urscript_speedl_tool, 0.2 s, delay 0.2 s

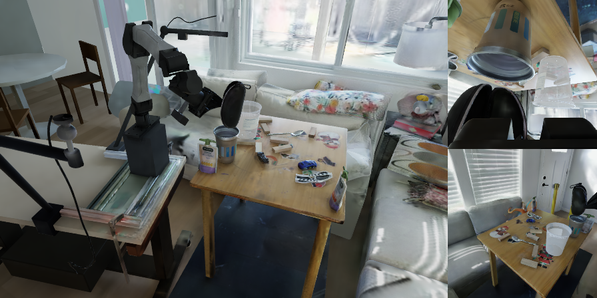R -2 413 957, 68 68 27, -46 12 88, 5. Camera 629, 0 54 84, 100 0 0

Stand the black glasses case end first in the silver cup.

speedl(in_tool([-0.008, 0.001, -0.002, 0.00, 0.00, 0.00]), a=5)
rq_move(255)
